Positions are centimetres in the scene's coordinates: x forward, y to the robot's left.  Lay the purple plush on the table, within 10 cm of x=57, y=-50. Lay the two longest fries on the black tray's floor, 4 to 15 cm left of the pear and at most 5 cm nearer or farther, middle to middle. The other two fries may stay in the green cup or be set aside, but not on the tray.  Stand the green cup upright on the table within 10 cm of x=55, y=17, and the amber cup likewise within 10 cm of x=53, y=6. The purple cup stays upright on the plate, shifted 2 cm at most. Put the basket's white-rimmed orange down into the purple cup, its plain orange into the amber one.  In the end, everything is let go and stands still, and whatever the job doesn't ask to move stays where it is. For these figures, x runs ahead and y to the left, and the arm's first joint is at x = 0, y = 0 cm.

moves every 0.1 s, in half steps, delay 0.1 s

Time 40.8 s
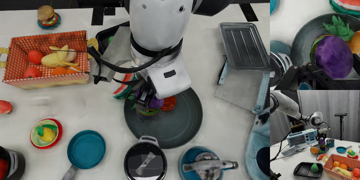C564 R509624303500600500537500593058e511515416

R500500500500500500460
R500502500500500500460
R500502500500500500460
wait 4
R499474501
R500450503
R499414501
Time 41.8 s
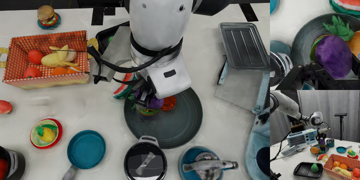C564 R509622303500600499537500593057e511514417

R499388504
R499408507
R498440509
R495474506
R495496506506500503490
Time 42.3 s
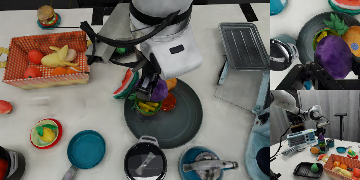C564 R510608303501600498537502593057e511509420

R496504504506500503490
R494502503
R494502500
R494500495
R494500492
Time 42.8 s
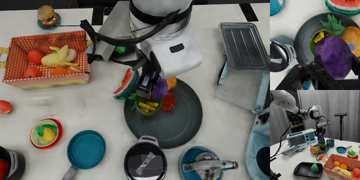C564 R510608304501600500537499593057e511509420

R494500492
R495500493
R497502494
hold
hold
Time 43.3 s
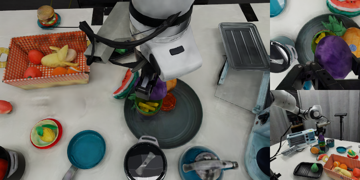C564 R509608303500600500537500593057e511510419

hold
hold
hold
R474498511500496500490
R447500519500494500490
R422500526500490500490
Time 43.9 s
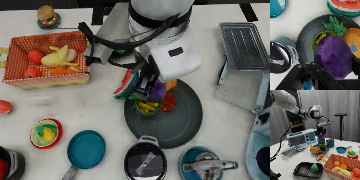C564 R507609303500600500537500593057e510510419

R409500534500486500490
R407500539499484499490
R411496543499484499490
R416494545497484497490
R417494543496484499490
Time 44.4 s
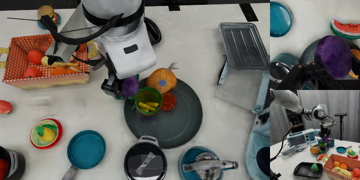C564 R488610307499600502532498595057e504509420

R418494542494482497490
R417496540494482497490
R417496540494482497490
R417496540494484497490
R418496539494484497490
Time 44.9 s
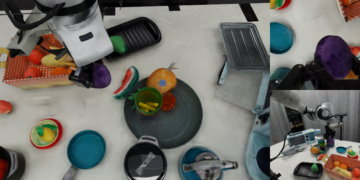C564 R470610313499600503525497597057e498507422

R420496537493484499490
R420496537493482499490
R421496536493482499490
R421496536494484497490
R419496535494484497490
